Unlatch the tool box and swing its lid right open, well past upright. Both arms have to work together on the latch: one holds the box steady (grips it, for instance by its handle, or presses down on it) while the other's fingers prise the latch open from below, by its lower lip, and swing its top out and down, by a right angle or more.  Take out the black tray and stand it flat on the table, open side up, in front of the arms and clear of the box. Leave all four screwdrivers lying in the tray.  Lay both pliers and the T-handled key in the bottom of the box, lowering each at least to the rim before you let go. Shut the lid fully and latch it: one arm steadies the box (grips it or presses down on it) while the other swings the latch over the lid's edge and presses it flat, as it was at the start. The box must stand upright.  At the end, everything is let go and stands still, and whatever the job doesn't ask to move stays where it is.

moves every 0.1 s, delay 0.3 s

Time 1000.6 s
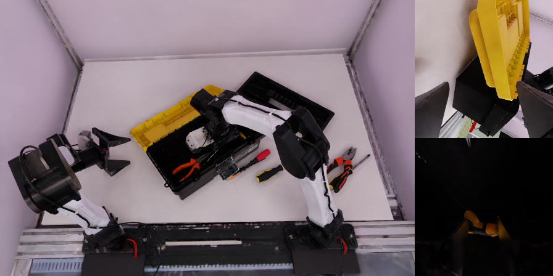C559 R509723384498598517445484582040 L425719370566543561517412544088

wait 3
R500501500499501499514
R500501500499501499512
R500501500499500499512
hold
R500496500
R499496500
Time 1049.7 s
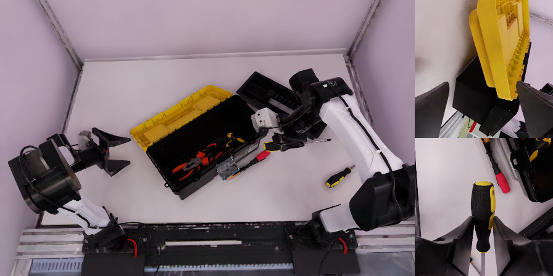C559 R545685356449586501493495600027 L425719370566543561517412543088

R500496535496517499490
R499496545498517498490
R501495538501514499490
R500495542503514499490
R500495544504514499490
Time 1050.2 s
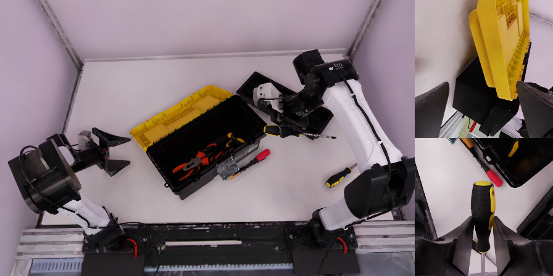C559 R543683366450586503513504599027 L425719370566543561517412543088

R498495553504516499490
R499496545505513499490
R500500545504514499490
R500500545505514499490
R498500553505516500490
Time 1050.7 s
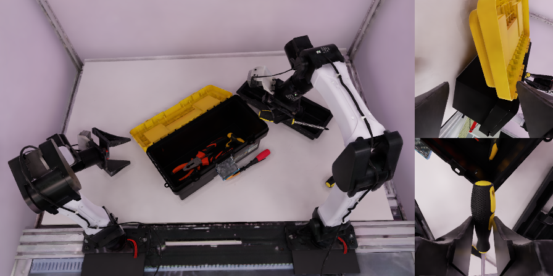C559 R540686379451587506525507597027 L425719370566543561517412543088

R500499545506513500490
R500502545505513500490
R501502546505514500490
R499503553506516500490
R501502545506513500490
